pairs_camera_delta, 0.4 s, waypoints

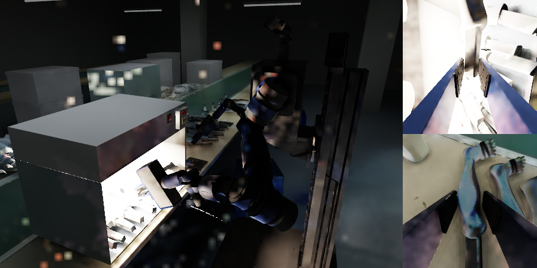R -45 40 1689, -65 72 24, -4 -35 94, 38. L -220 205 1005, -62 29 72, 52 85 10, 22. Camera 653, 0 -94 -34

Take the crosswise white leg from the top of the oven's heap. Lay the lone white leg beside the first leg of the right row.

R: position x=+0 y=+1 z=+1 rotation rx=-0.2 ry=+0.4 rz=-0.2 grip=+12 | L: position x=+17 y=+2 z=-1 rotation rx=+0.6 ry=+5.2 rz=-1.9 grip=-22
